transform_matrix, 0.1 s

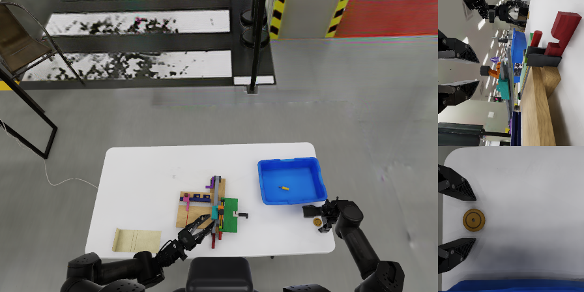R 373 -489 9, 0 0 -100, 100 2 0, 67. L 350 37 142, 67 -74 -11, 73 68 -10, 31. Camera 55 -30 1339, 49 2 -87, 1 -100 -2
right matrix: -0.020 1.000 -0.004 0.373 1.000 0.020 0.000 -0.489 0.000 -0.004 -1.000 0.009; gripper: 0.067
left matrix: -0.152 0.729 0.668 0.350 0.016 0.677 -0.736 0.037 -0.988 -0.101 -0.115 0.142; gripper: 0.031

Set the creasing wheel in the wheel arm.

right matrix: -0.020 1.000 -0.003 0.373 1.000 0.020 0.000 -0.489 0.000 -0.003 -1.000 0.009; gripper: 0.063
left matrix: -0.153 0.729 0.667 0.350 0.017 0.676 -0.736 0.037 -0.988 -0.102 -0.116 0.142; gripper: 0.032
